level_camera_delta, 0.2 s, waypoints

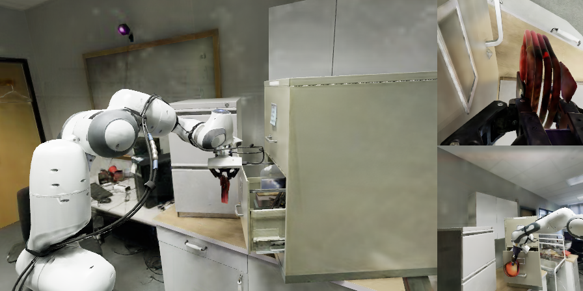R 10 416 992, 1 96 30, -100 -1 8, 25. Camera 752, -1 24 97, 100 5 0

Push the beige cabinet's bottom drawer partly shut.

R501501498500501500475
